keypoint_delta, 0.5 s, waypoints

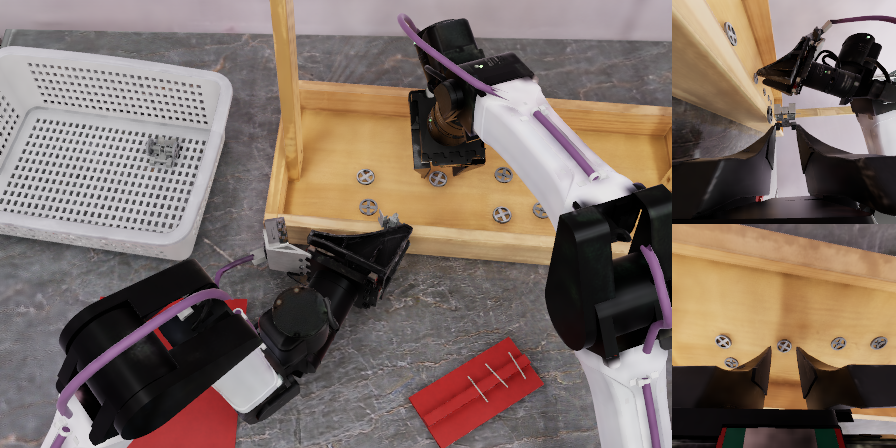R 140 805 524, -2 92 39, 100 -1 7, 39. L 72 764 389, 47 2 88, 2 -100 1, 31. Camera 841, 0 88 47, 100 0 0

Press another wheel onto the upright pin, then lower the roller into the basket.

R500514500495500500504500500 L500502500499530500501468500
